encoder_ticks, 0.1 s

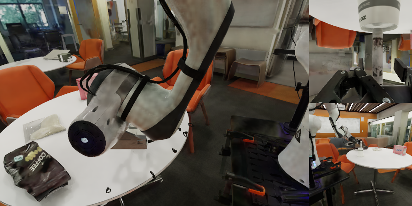R joints 45 30 -22 -121 -67 111 144, 563 -4 171, 28 -90 -33, 96 29 0, 56. Camera 280 456 463, 33 -81 -48, -93 -35 -5
2557,2394,1794,676,1291,3310,3688,56

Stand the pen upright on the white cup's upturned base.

2582,2382,1804,682,1321,3281,3676,55
